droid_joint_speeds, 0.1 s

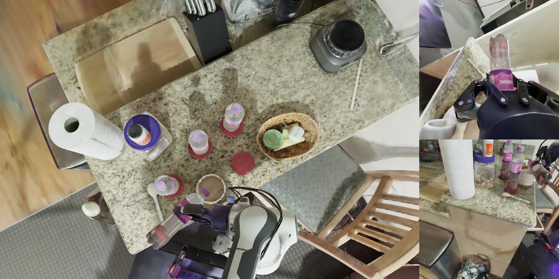R joints -22 -8 9 -138 58 87 -28, 391 143 144, -19 89 -41, 26 45 86, 59. Camera 487 80 1079, 16 5 -99, 28 -96 0

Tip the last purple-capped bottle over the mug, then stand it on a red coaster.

[-0.01, 0.01, 0.00, -0.01, 0.02, 0.00, 0.01, 0.77]
